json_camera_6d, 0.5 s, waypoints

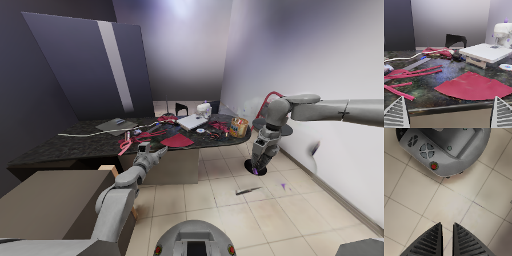R 340 207 620, -1 87 50, -61 -40 69, 14. L -221 124 734, 1 -22 98, 100 0 -1, 119. Base. Camera 614, 0 -86 -50
{"right": {"position": [0.340, 0.207, 0.620], "rotation": [-0.795, 0.299, -0.528, -0.607, -0.402, 0.686], "gripper": 0.014}, "left": {"position": [-0.221, 0.124, 0.734], "rotation": [0.000, -0.975, -0.222, 1.000, 0.002, -0.006], "gripper": 0.119}, "base": [0.000, 0.000, 0.000]}

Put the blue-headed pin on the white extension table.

{"right": {"position": [0.340, 0.207, 0.620], "rotation": [-0.795, 0.300, -0.527, -0.607, -0.402, 0.686], "gripper": 0.014}, "left": {"position": [-0.221, 0.124, 0.735], "rotation": [0.000, -0.975, -0.221, 1.000, 0.002, -0.006], "gripper": 0.119}, "base": [0.025, 0.005, 0.007]}
